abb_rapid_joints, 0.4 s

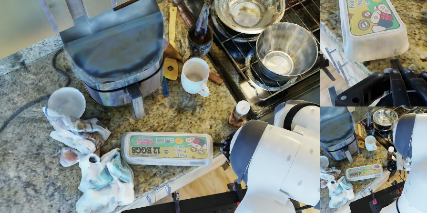R joints -13 20 -27 -150 73 113 9, 340 -68 5, 36 74 -56, 90 -43 1, 1. Camera 78 173 1284, 32 -6 -95, -18 -98 0
MoveAbsJ [-13.5,20.2,-27.0,-150.5,72.7,112.6,8.9], vmax, fine, tool0;
g_MoveTo 1.0;

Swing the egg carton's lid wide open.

MoveAbsJ [-13.2,22.9,-25.6,-149.6,75.0,113.3,7.4], vmax, fine, tool0;
g_MoveTo 1.4;
